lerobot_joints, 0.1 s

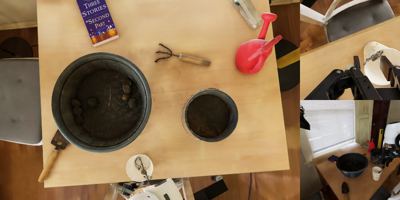R joints -24 -14 19 -156 7 143 34, 387 -34 170, -2 1 -100, 69 72 -1, 38. Camera 549 -159 947, 9 0 -100, -46 -89 -4
{"j1.pos": -23.7, "j2.pos": -13.6, "j3.pos": 19.4, "j4.pos": -156.2, "j5.pos": 7.0, "j6.pos": 142.8, "j7.pos": 34.0, "grip.pos": 43}

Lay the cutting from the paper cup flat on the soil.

{"j1.pos": -23.9, "j2.pos": -10.8, "j3.pos": 19.6, "j4.pos": -157.6, "j5.pos": 5.6, "j6.pos": 148.3, "j7.pos": 33.5, "grip.pos": 43}
